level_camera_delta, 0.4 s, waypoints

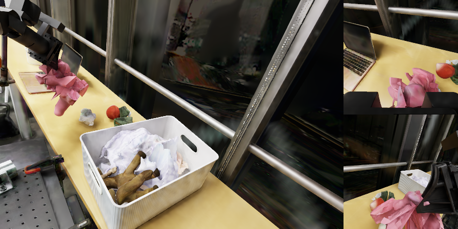R -410 294 709, 18 56 81, 93 16 -32, 18. Camera 560, 11 49 87, 97 -22 0

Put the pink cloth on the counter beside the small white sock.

R462629531492492503482
